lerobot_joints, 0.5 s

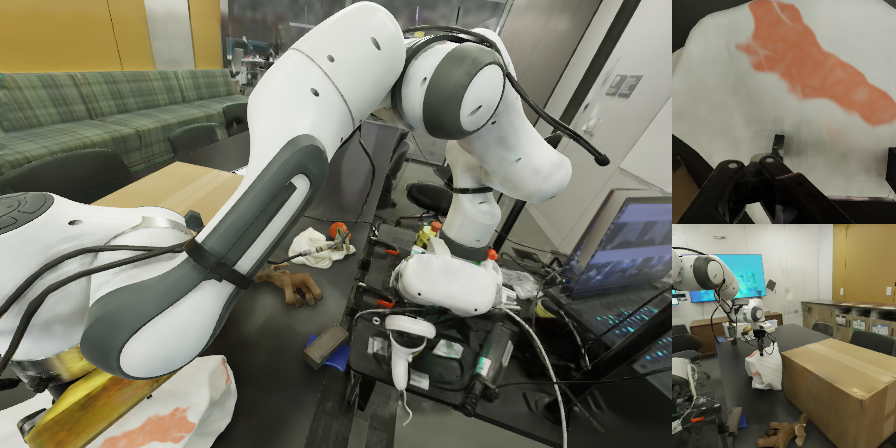R joints 45 53 3 -78 -5 131 67, 489 543 188, 0 0 -100, 29 96 0, 69. Camera 205 647 678, 16 -83 -53, -95 -28 16
{"j1.pos": 45.3, "j2.pos": 53.4, "j3.pos": 3.4, "j4.pos": -78.3, "j5.pos": -4.9, "j6.pos": 131.5, "j7.pos": 67.2, "grip.pos": 79}

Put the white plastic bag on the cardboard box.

{"j1.pos": 45.5, "j2.pos": 53.4, "j3.pos": 3.2, "j4.pos": -78.0, "j5.pos": -4.7, "j6.pos": 131.4, "j7.pos": 67.0, "grip.pos": 79}
